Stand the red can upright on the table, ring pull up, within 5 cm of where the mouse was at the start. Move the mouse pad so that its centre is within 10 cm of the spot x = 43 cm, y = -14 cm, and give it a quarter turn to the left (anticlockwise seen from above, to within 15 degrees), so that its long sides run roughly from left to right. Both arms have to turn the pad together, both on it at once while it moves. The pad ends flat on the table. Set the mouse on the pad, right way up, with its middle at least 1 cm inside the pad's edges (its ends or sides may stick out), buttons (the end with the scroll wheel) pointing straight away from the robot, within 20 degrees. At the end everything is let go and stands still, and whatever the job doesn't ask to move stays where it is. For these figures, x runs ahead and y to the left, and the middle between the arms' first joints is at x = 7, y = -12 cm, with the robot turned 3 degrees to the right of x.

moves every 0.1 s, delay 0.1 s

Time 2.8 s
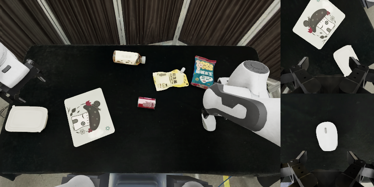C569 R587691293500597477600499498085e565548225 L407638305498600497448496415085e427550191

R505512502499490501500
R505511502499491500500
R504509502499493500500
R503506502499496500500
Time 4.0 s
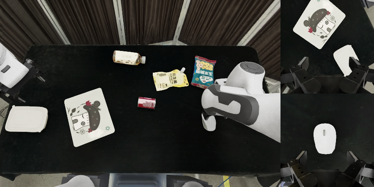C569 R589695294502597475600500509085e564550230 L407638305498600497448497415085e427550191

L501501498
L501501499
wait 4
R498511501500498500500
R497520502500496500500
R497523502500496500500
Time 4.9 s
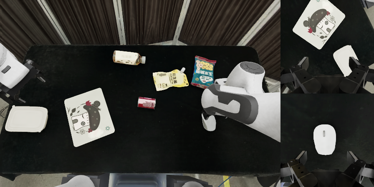C569 R589696294502597476600500510085e564550231 L407638305498600497448496415085e427550191

R496526501499497500500
R496524500
R496521501
R497515501
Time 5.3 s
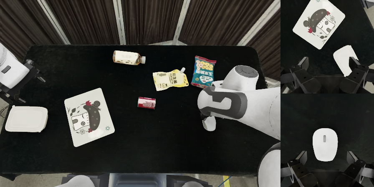C569 R588702295502597476599500512085e563552237 L407638305498600497448496415085e427550191

R497513502
R497511503
R497511503
R497512502
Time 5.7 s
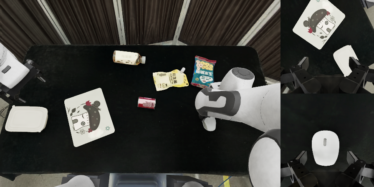C569 R588706295503597476599500512085e562553241 L407638305498600497448496415085e427550191

R498513502
R498511501
R498508501
R498505501
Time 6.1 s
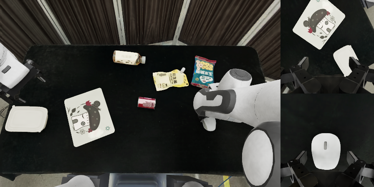C569 R588708295503597476599500513085e561555244 L407638305498600497448496415085e427550191

R498503501500499500460
R498502501500499500460
R499502501500500500460
R500502500500500500460
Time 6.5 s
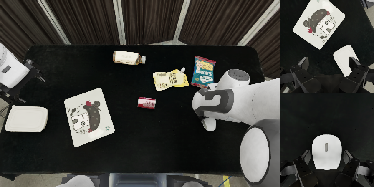C569 R587709295503597476599500513066e561555245 L407638305498600497448496415085e427550191

R502501500500500500460
R501501499500500500460
R501501499500500500460
R501501499500500500460
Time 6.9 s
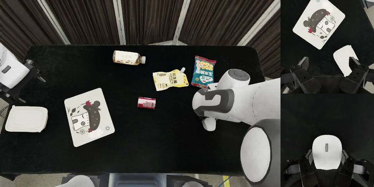C569 R587709295503597476599500513058e561555244 L407638305498600497448496415085e427550191

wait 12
R497484499500503500490
R493467500500506500490
R483453500500511500490
R474442498499514500490
R461443497499517500490
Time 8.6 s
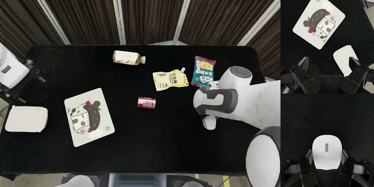C569 R586704297501597476600501508058e562553240 L407638305498600497448496415085e427550191

R452448495499518499490
R446461493499517499490
R444472491499517499490
R454482488498514500490
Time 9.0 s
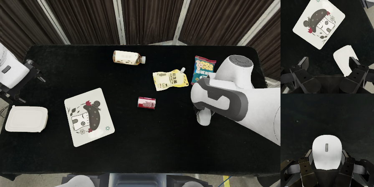C569 R574692299498597477600500492058e562549229 L407638305498600497448496415085e427550191

R455489487498513500490
R454492488498514500490
R460493488498512500490
R456493489498512500490
